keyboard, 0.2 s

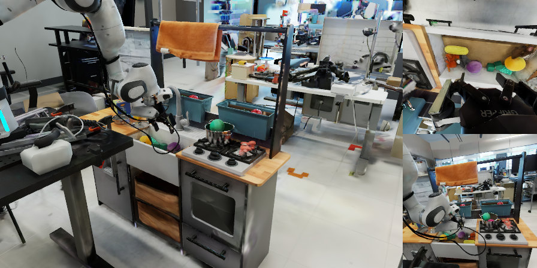R -172 577 1337, 22 96 18, -84 9 54, 89. Camera 764, 0 40 92, 100 0 0

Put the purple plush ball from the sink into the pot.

> d2 f5 w2
